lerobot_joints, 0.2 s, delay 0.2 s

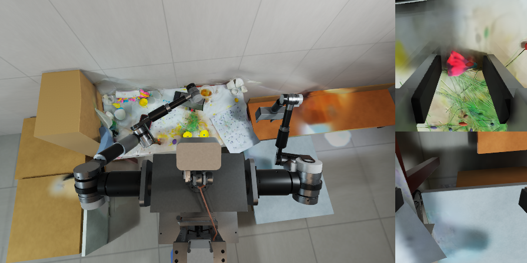R joints 119 -74 -85 -105 15 135 -3, 388 -413 75, -1 -1 -100, 2 -100 1, 82. L joints -126 -104 150 -73 -25 102 -47, 494 32 14, 0 0 -100, -29 -96 0, 29. Camera -40 8 1227, 30 -1 -95, -1 -100 0
{"right_j1.pos": 118.8, "right_j2.pos": -74.4, "right_j3.pos": -84.9, "right_j4.pos": -105.2, "right_j5.pos": 15.1, "right_j6.pos": 135.3, "right_j7.pos": -2.6, "right_grip.pos": 100, "left_j1.pos": -125.7, "left_j2.pos": -103.7, "left_j3.pos": 150.5, "left_j4.pos": -73.0, "left_j5.pos": -24.7, "left_j6.pos": 101.7, "left_j7.pos": -46.7, "left_grip.pos": 35}

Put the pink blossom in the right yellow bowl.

{"right_j1.pos": 118.8, "right_j2.pos": -74.4, "right_j3.pos": -84.9, "right_j4.pos": -105.2, "right_j5.pos": 15.1, "right_j6.pos": 135.3, "right_j7.pos": -2.6, "right_grip.pos": 100, "left_j1.pos": -125.6, "left_j2.pos": -103.7, "left_j3.pos": 150.5, "left_j4.pos": -73.1, "left_j5.pos": -24.7, "left_j6.pos": 101.6, "left_j7.pos": -46.7, "left_grip.pos": 21}
